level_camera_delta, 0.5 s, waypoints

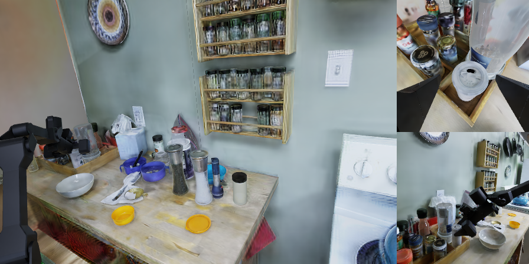R -626 424 992, -12 64 76, 99 0 16, 86. Camera 533, -3 35 94, 100 10 0

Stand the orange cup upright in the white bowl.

R506455457500500500500
